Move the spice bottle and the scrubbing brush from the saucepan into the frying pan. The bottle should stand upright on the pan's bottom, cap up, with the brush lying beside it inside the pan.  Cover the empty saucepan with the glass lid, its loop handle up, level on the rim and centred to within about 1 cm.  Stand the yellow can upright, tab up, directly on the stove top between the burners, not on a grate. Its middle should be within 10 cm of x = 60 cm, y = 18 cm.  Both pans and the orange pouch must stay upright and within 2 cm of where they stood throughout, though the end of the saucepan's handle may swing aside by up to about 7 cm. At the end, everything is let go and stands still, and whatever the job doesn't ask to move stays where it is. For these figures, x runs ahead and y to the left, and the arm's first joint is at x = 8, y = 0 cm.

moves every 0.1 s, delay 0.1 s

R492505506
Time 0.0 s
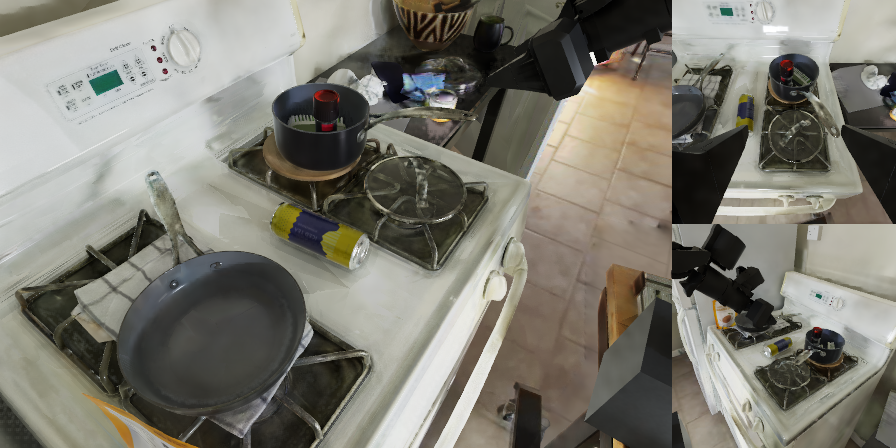C545 R551554370437563545557499582087

R483509511500500501500
R471516520501500502500
R463519526
R457524530501500502500
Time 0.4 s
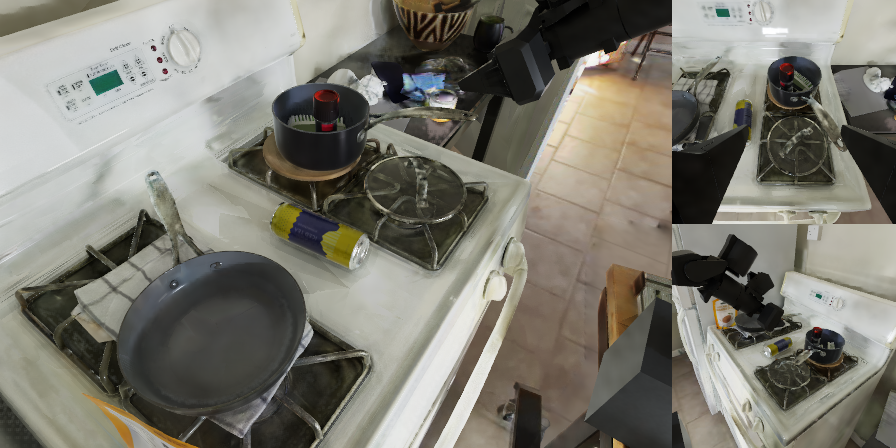C545 R540560377436562546558499582086

R455524531501500503500
R454523532502500503500
R454523531502500503500
R457523530
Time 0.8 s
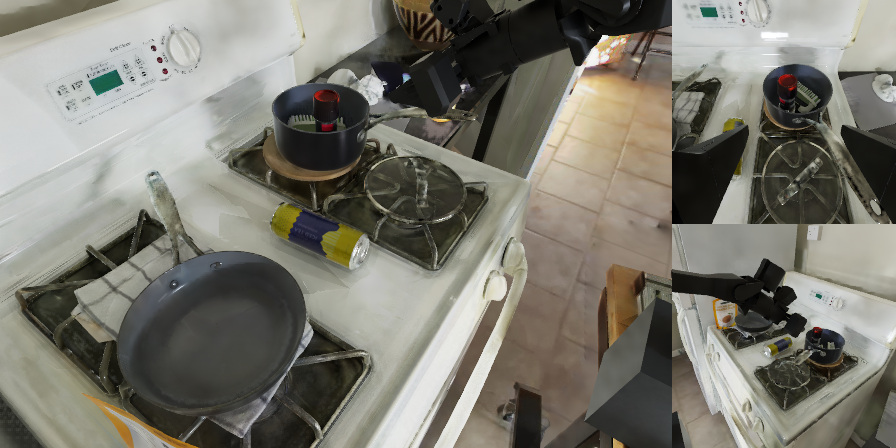C545 R525569388434559547558500582086

R460521527501500502500
R470514520
R479510515501500502500
R489504507
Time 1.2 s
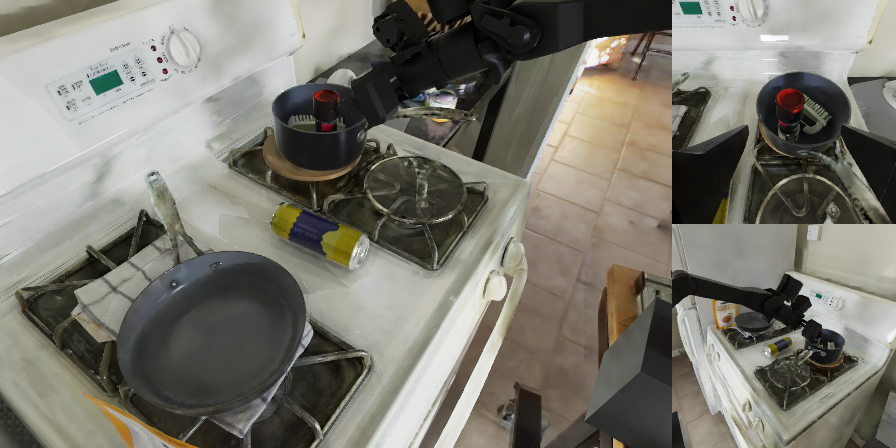C545 R511578397433557547558500582086

R496501503
hold
hold
hold
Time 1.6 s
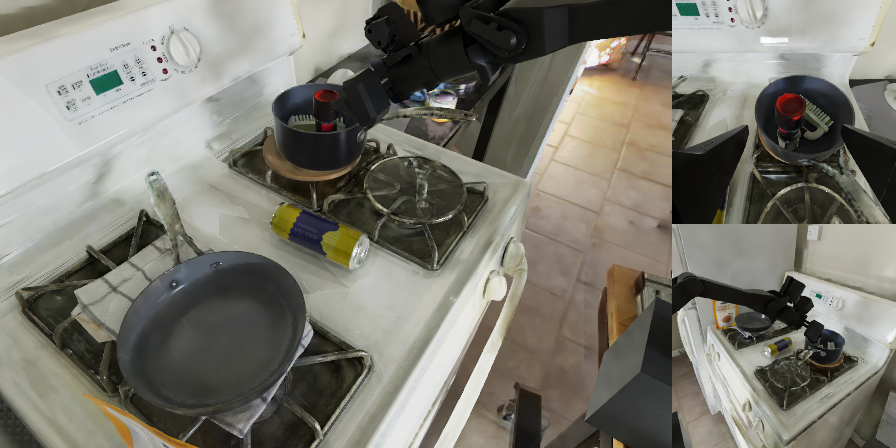C545 R509578399432556548558500582086

R492506505500500500484
R485512510500500500484
R480516514500500500495
R479518516499500500506
R480515515
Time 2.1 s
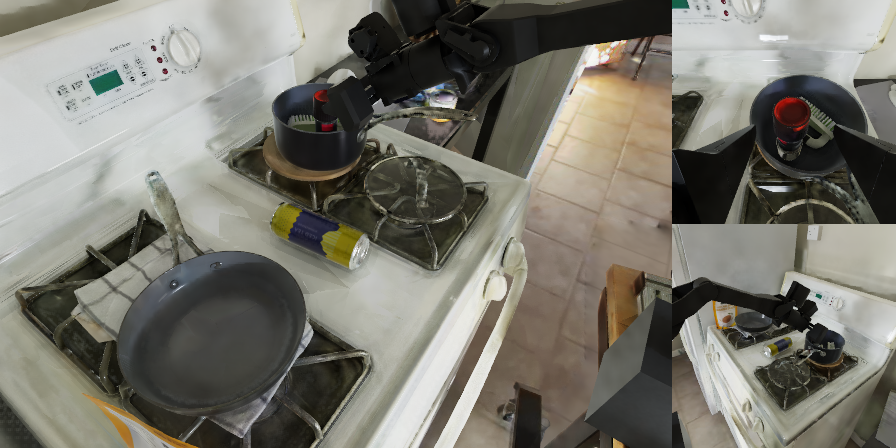C545 R502585404433557547558500582068

R482514512
R490506507501500500460
R496501502501500500460
R499499500500500500460
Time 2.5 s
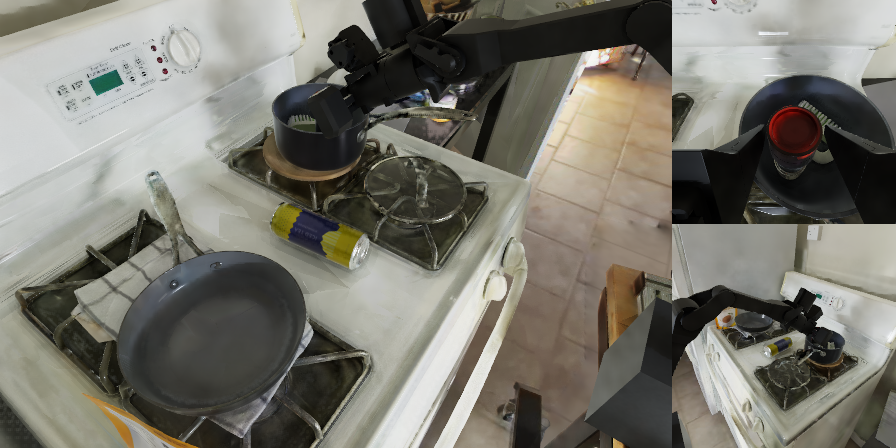C545 R498589407433557547558501582047

R500500500500500500462
R499499500500500500463
R500499500500500500463
hold
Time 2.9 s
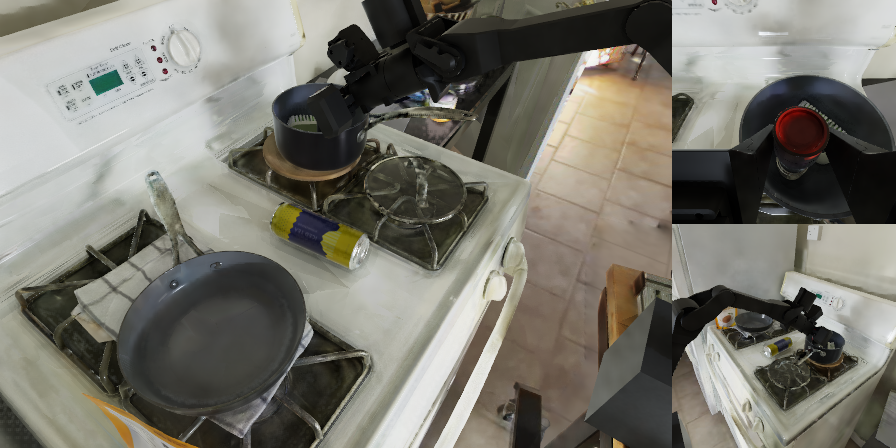C545 R497589407433557547558501582038

hold
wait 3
R500489500
R501478502
R501470510499502505490
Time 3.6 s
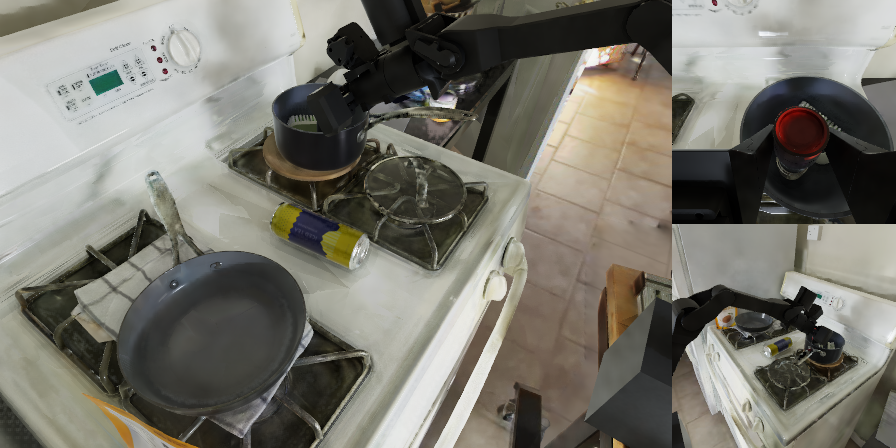C545 R497585407433558547558501582038

R502470518497505510490
R504481528495508516490
R505491534494511520490
R506498536493511521490
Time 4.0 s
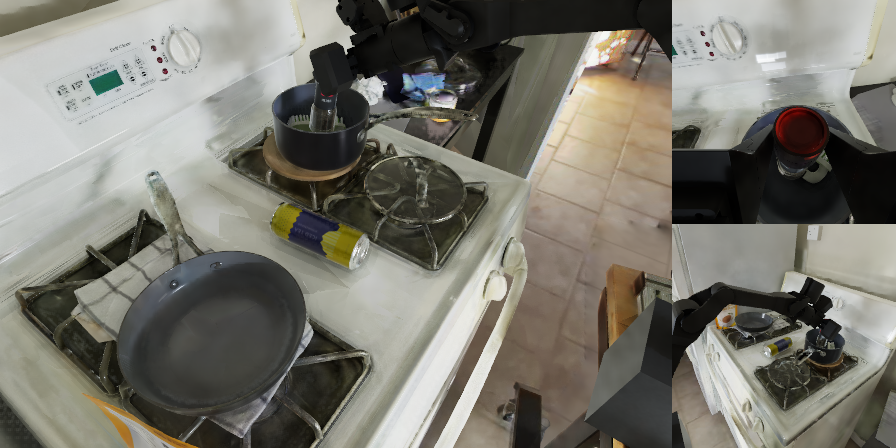C545 R498577415429549550563514576038

R505499534493510520490
R504501526495508516490
R502506520497506511490
R500511512499502505490
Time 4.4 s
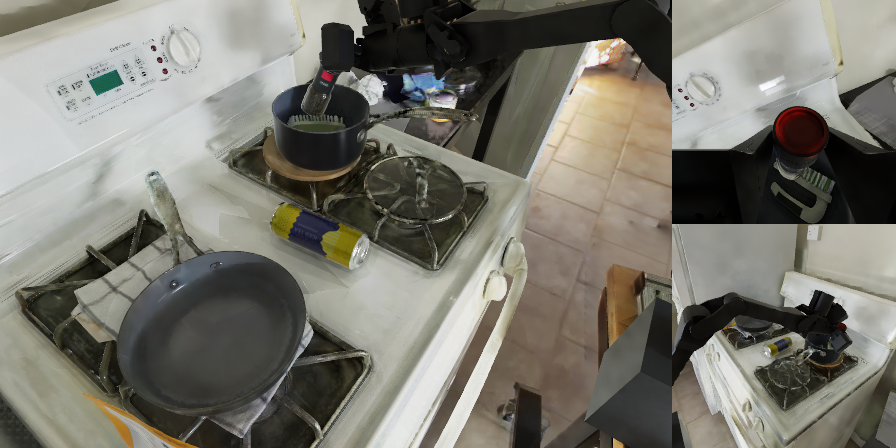C545 R500578428426535558568536564038

R500515508
R500509503
R499504500
R500492494
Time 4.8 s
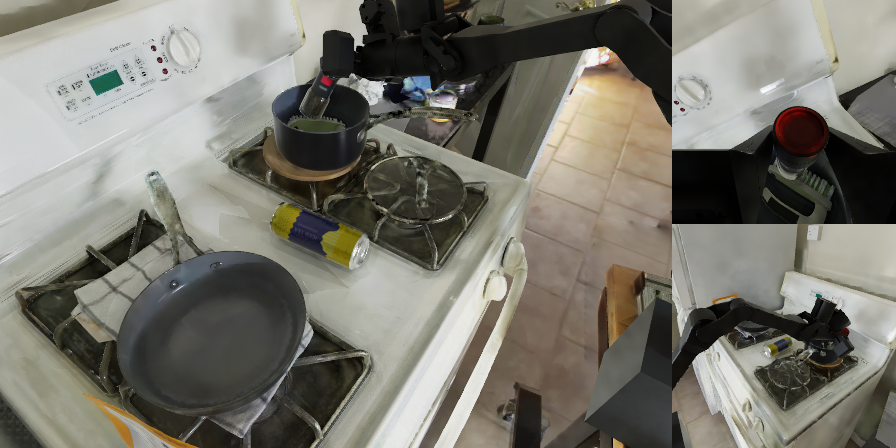C545 R500582431426533558567539563038

R500482488501499498490
R498487475507496492490
R497495466514493486490
R495502458517490482490
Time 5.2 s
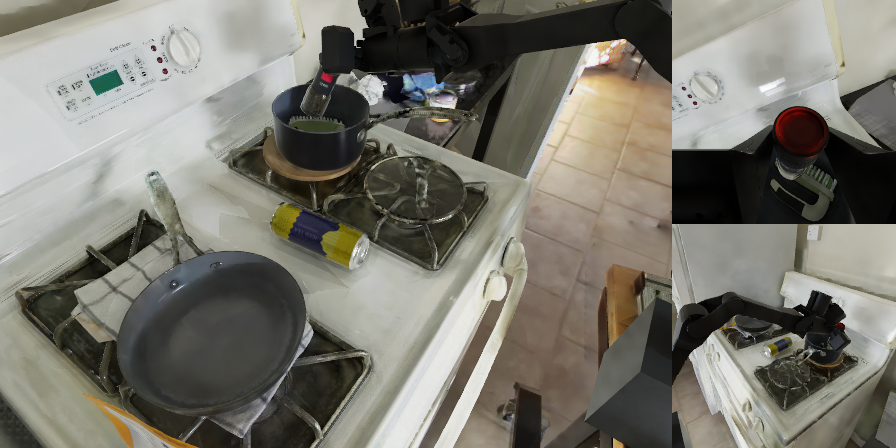C545 R500577424426535557567530568038

R496504457518489480490
R496502458518489481490
R496502460518491482490
R497512473512494488490
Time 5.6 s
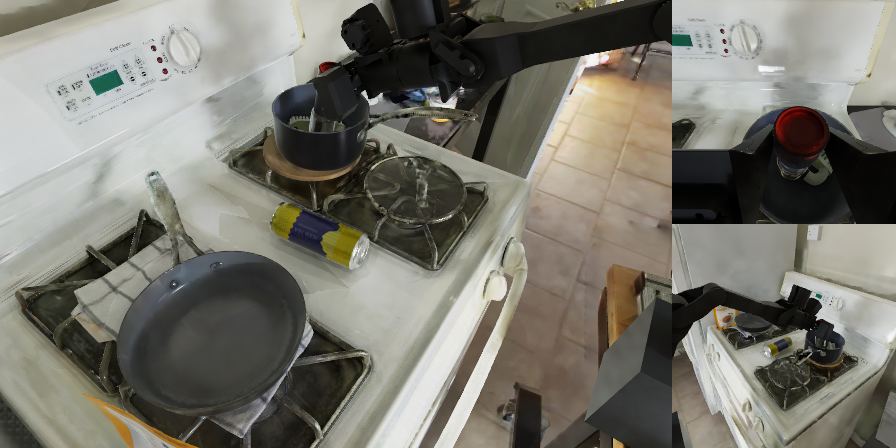C545 R498578407427541555557494582038

R498520486507496493490
R500524497502499497490
R499523500
R499512501
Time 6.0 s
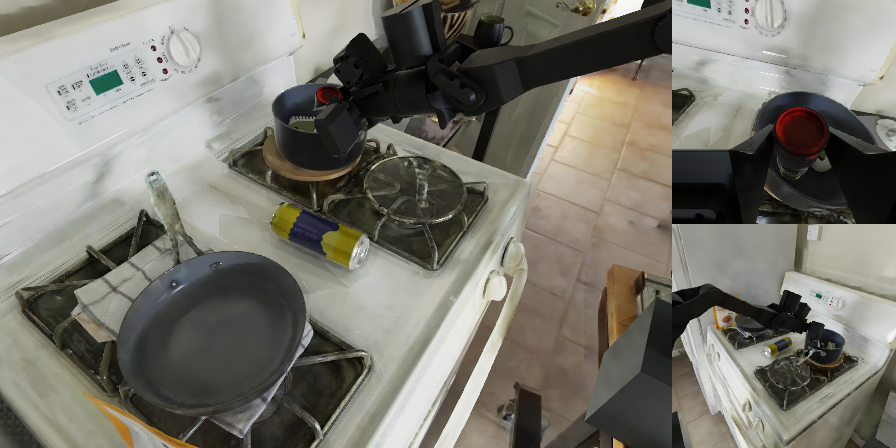C545 R498586401428542554552481583038

R499504500
hold
hold
R500500500502500501490
R500500502504500501490
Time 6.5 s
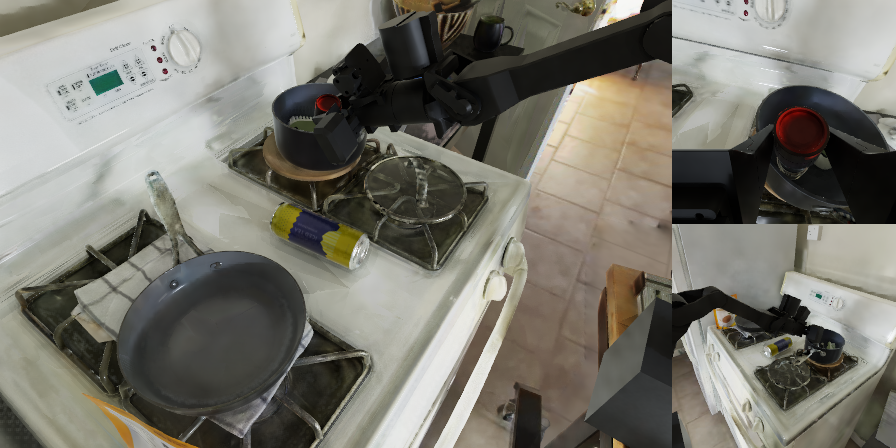C545 R497588401428542555552481583038

R500501501506500501490
R500501501506500500490
R500500501506500501490
R500501501505500501490
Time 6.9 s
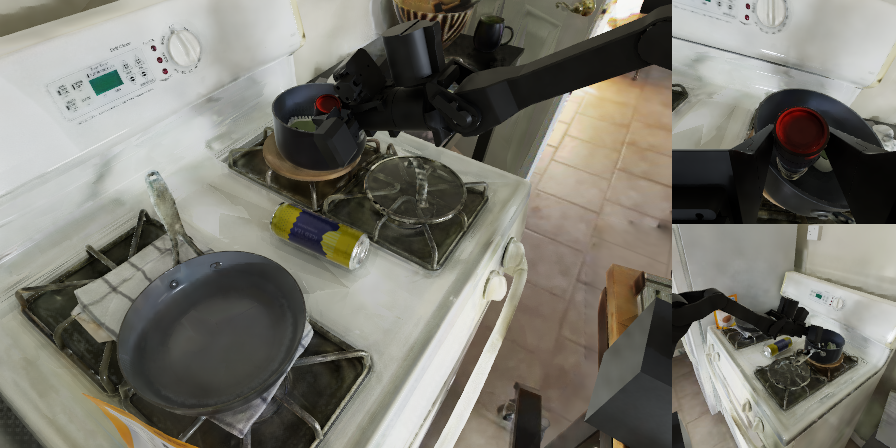C545 R497588401427537557552476582038

R500499503505500501490
R500495504506500501490
R500493506505500500490
R500490507505501501490
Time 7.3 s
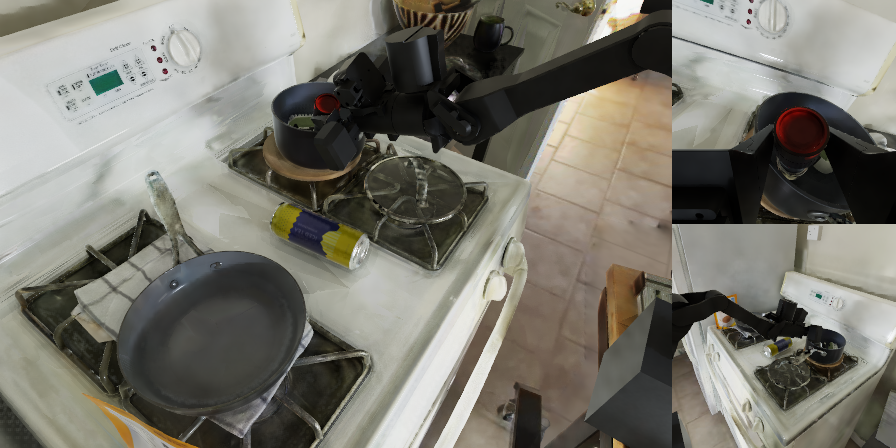C545 R497587402426532559552471581038

R500490506503501501490
R499492505
R499492506
R499493506
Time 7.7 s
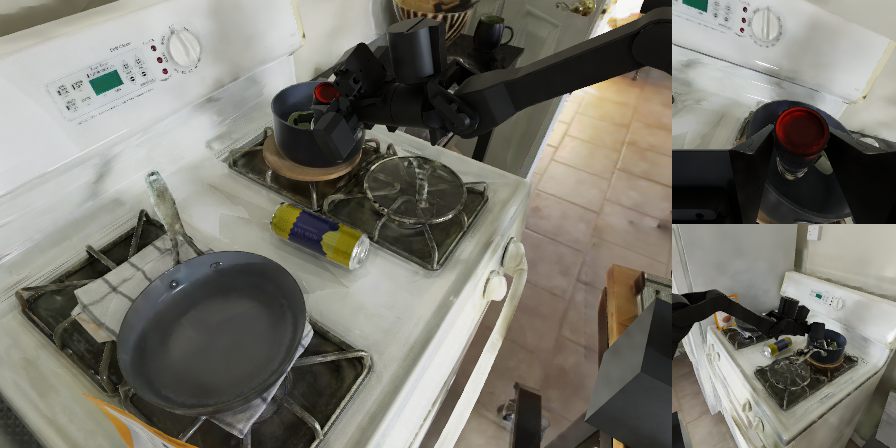C545 R497584405427530561553469579038

R499493505
R499493505
R499486502498499500490
R500479500496499499490
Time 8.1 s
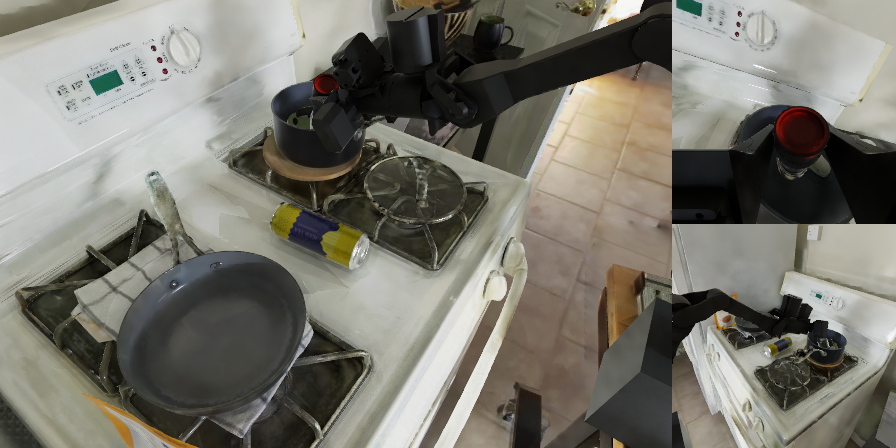C545 R496582407427530561553469579038

R501469498494500499490
R501463498492500499490
R501467498493500499490
R501475498495500499490
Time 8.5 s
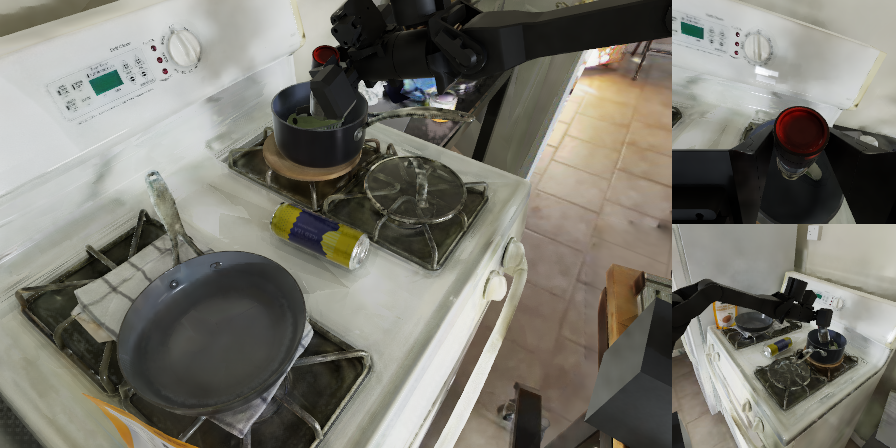C545 R497568407427538557552477582038

R500488498
R500496500
hold
hold
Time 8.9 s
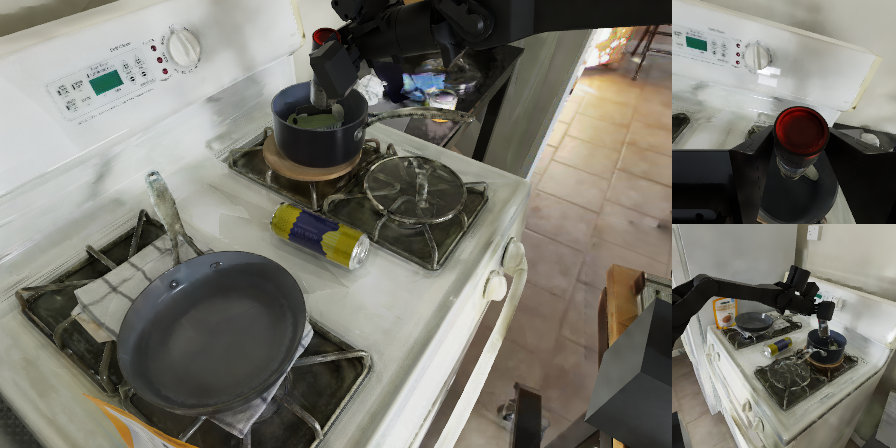C545 R497565407428540557552478582038

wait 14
R493498490495498499490
R486496479490497498490
R477494462484495497490
R470494451480494497490
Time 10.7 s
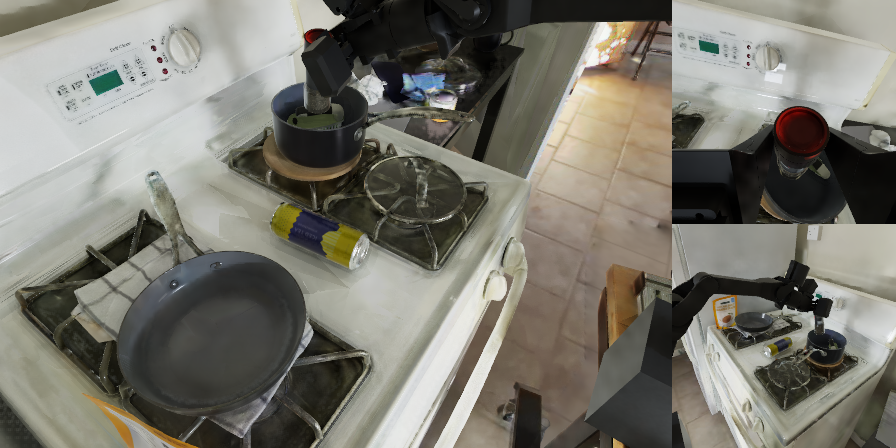C545 R493564401427546551550484585038

R468499442483491497490
R468504437489489498490
R470510435496488498490
R471513434499487499490
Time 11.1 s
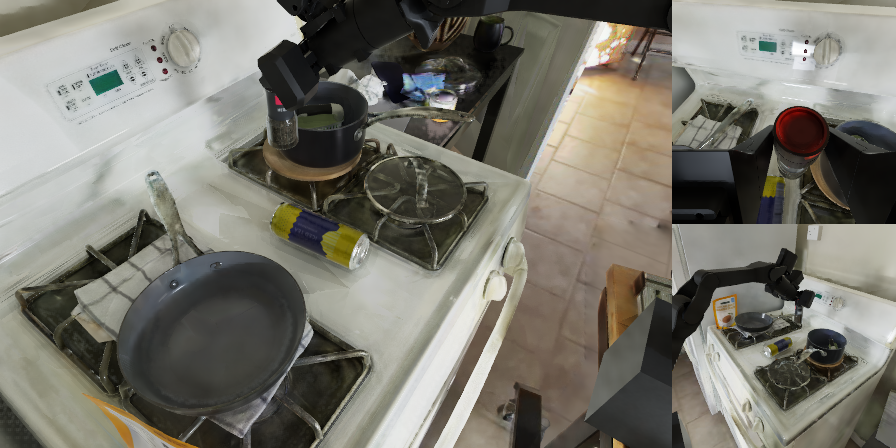C545 R480564378424557532539500592038

R472514434499487500490
R472514435500487500490
R473516436500487499490
R473516436500488500490
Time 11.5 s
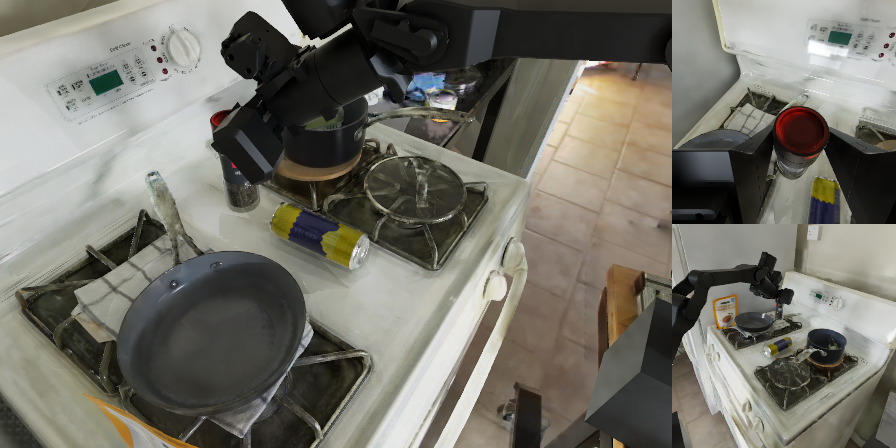C545 R469569351420557517521501598038

R475515441500489501490
R477516445500490501490
R480517454500491501490
R482517459500493502490
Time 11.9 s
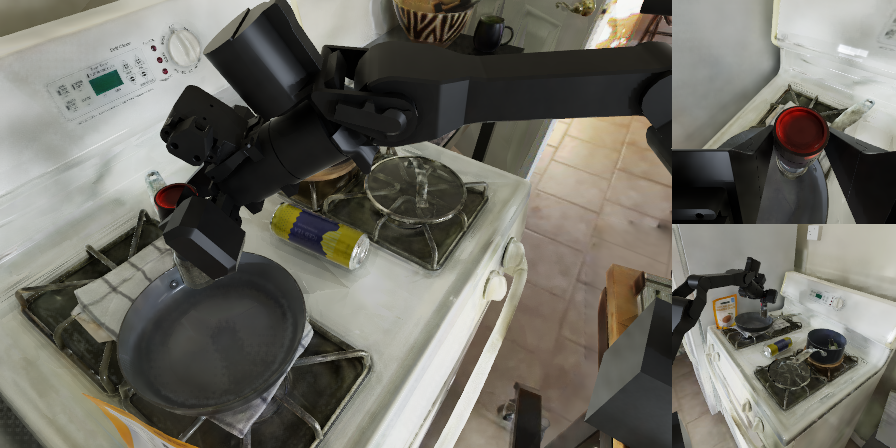C545 R460576327418557505506501600038

R488518473500495501490
R493518485
R497519495500499499490
R498520497
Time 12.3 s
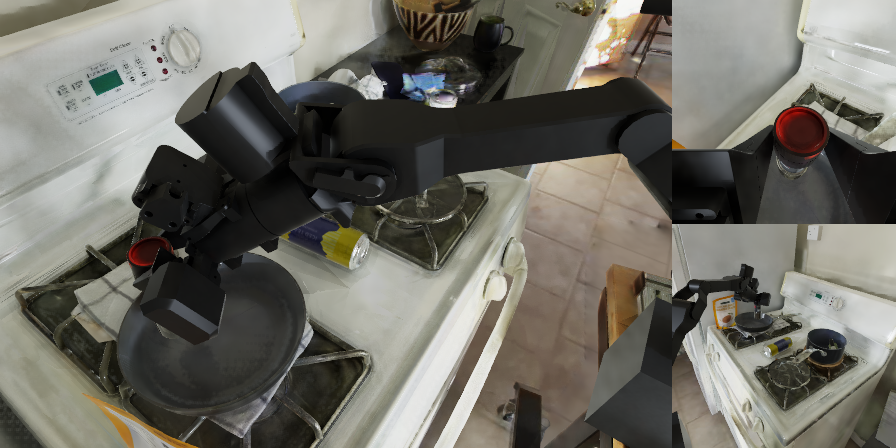C545 R456583317417556499500501600038

R499521500500500498490
R500519500
R500512500
R500504499
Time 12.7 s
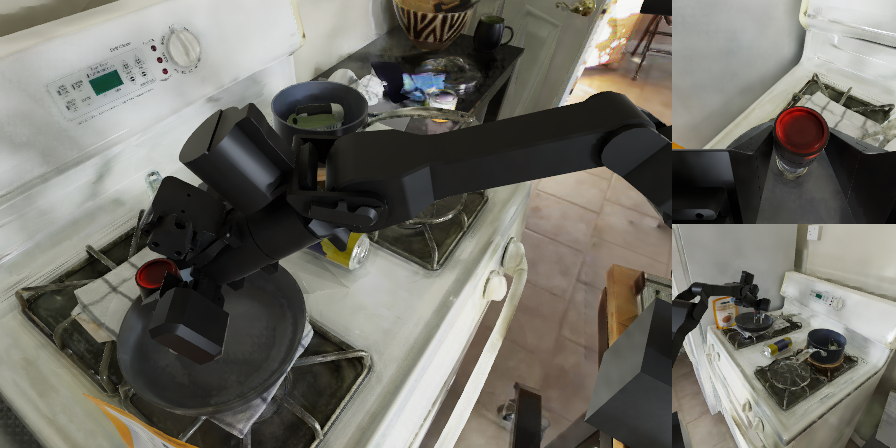C545 R456590317417557499500501600038

R500502499
R500502500
hold
R500502500500500499533
R500502499500500499533
R500501499500500499531
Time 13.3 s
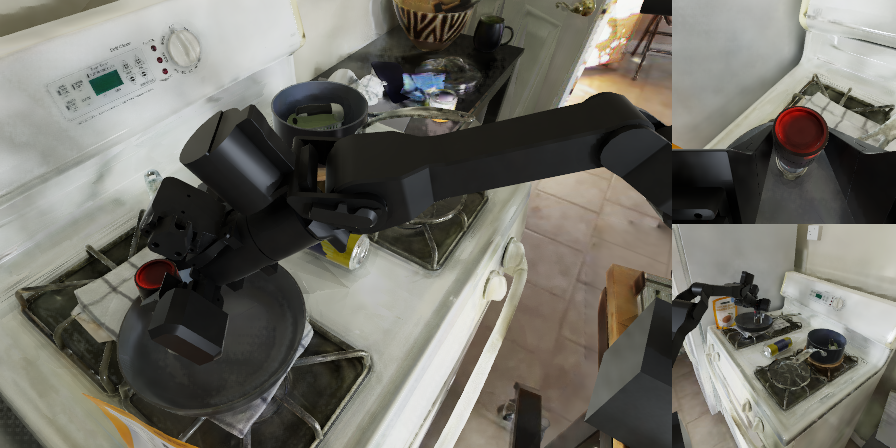C545 R456590317418557499500501600050

R500501501500500500510
hold
hold
hold
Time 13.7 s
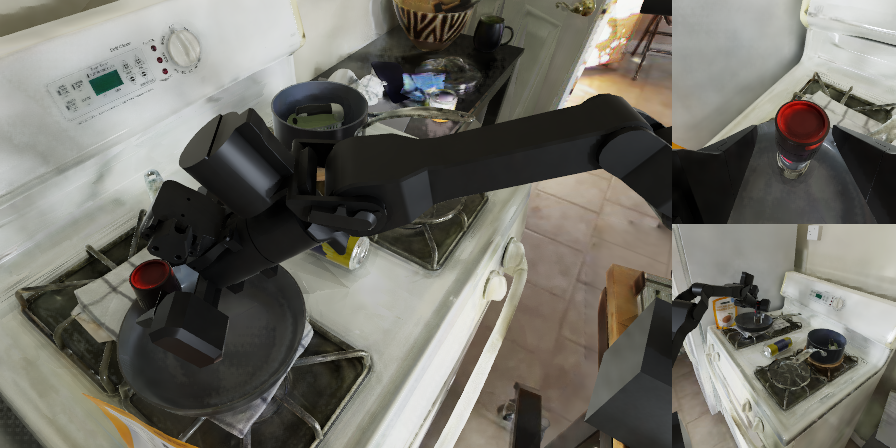C545 R456590317418557499500501600070

hold
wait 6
R511494500
R521487500
R530481501
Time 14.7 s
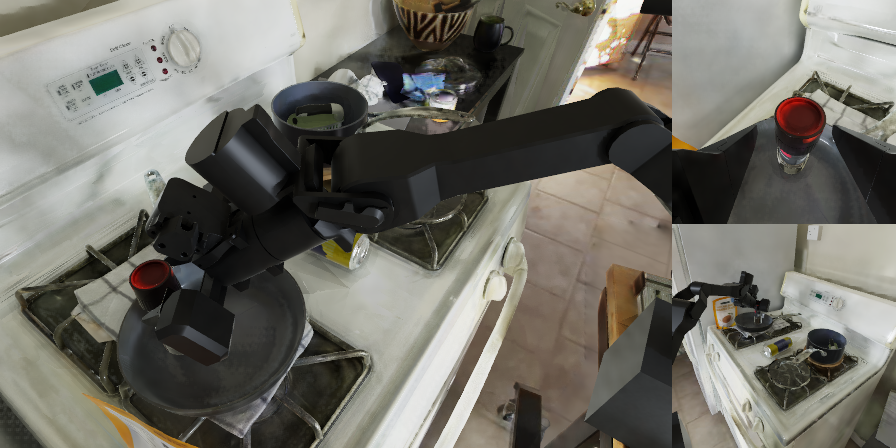C545 R458589317418557499500501600070

R535477504499501500500
R530481521493507502500
R524485539487514505500
R518491554482519507516
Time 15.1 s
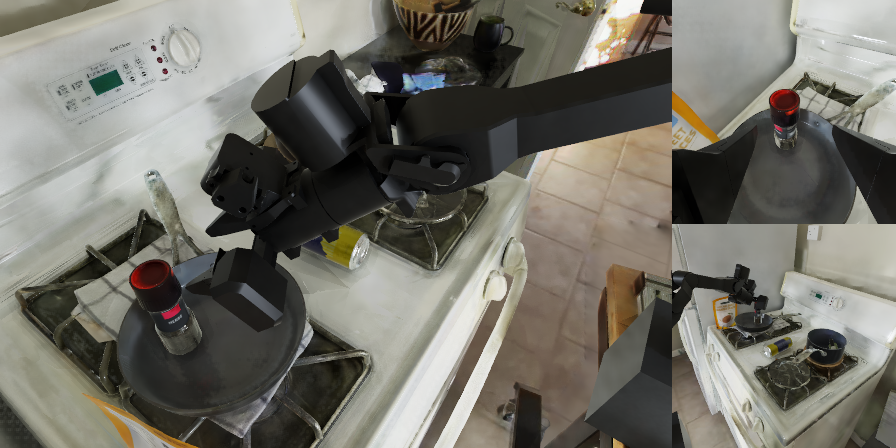C545 R471580325416555503510510599070

R515493560480521508516
R513493559479522508507
R513494559478523508500
R513494558478523508500
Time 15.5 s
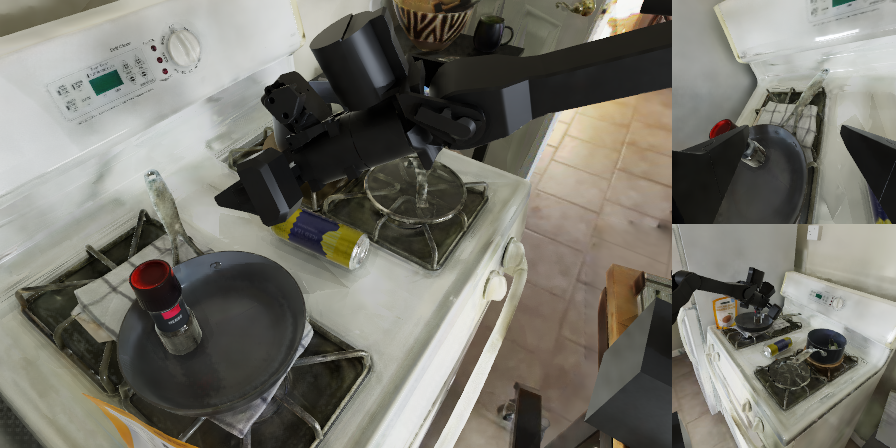C545 R476577346414549514534535587085

R513494556478522508500
R513493555479522509500
R512493556479522509500
R512494556479523508500
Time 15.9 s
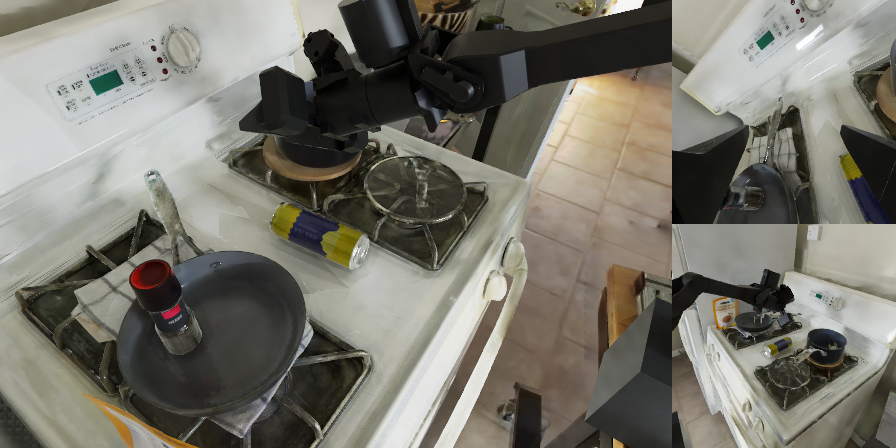C545 R482574372416545530554565554085

R513495557478523508500
R513494558478522508500
R514493559479522508500
R514495557480521508500
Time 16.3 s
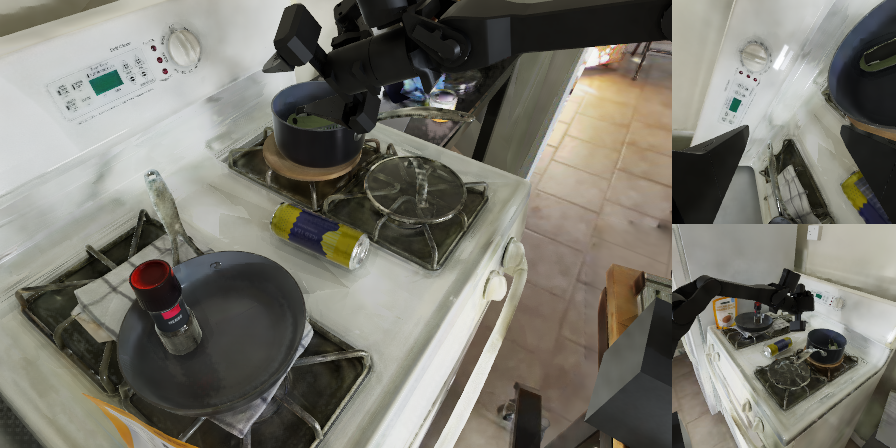C545 R486573393422547542558580517085

R513496556481520507500
R509496543485515506500
R507497531490511504500
R503499514495505502500
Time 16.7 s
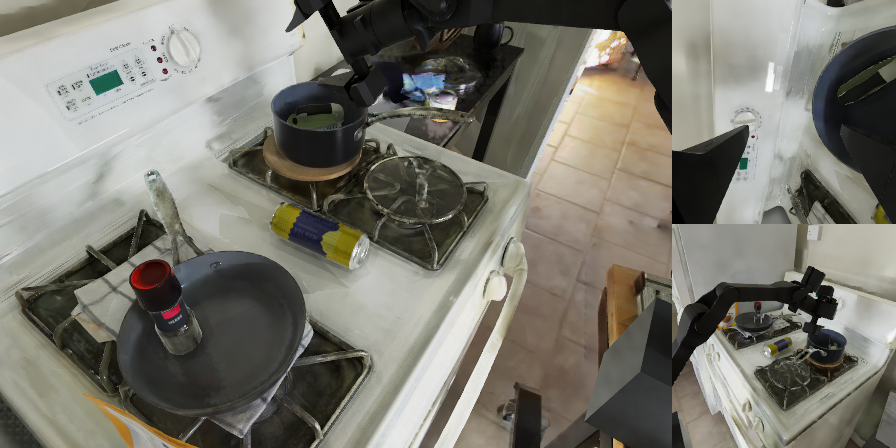C545 R491571413430551550551585484085

R501499504
hold
hold
hold
